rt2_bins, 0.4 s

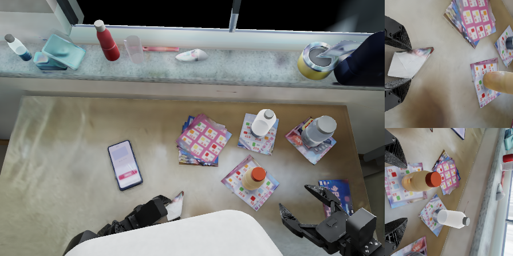R 268 -273 155, 67 46 -58, 57 -82 -1, 84. L 222 50 29, 35 -52 -78, -83 -55 0, 50. Camera 159 -12 895, 36 2 -93, 5 -100 0

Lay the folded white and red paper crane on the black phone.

0 128 128 128 128 128 128 22 130 130 132 128 128 128 133
